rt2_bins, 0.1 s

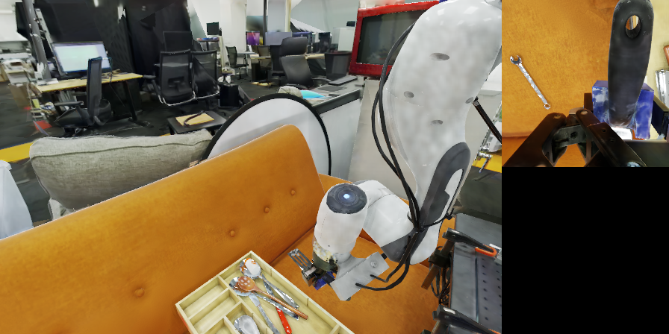R 455 121 227, 12 -21 -97, 42 90 -14, 53. Camera 324 582 836, 54 -68 -49, -80 -61 -4

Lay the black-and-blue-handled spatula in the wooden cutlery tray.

0 132 136 126 128 128 135 214
